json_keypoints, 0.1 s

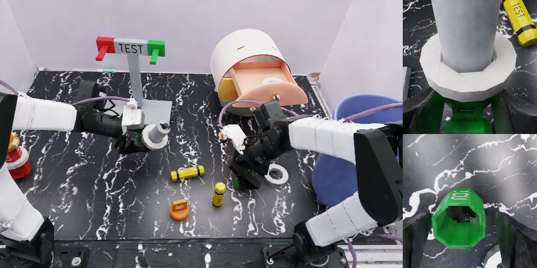R 226 -180 38, 18 49 -85, 93 -36 -1, 66. L 304 95 90, 12 -90 -41, -96 1 -29, 46. Camera -254 -10 708, 69 -6 -72, -2 -100 6
{"right": {"points": [204.0, -238.7, 140.2, 185.7, -165.0, 37.8, 265.9, -195.7, 37.4]}, "left": {"points": [290.5, 203.3, 139.3, 272.6, 95.1, 80.6, 335.9, 94.5, 99.5]}}

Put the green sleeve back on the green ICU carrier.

{"right": {"points": [203.8, -237.4, 139.9, 185.1, -163.2, 38.0, 265.3, -194.0, 37.1]}, "left": {"points": [290.6, 203.5, 139.1, 277.8, 95.1, 82.0, 330.8, 94.6, 97.9]}}
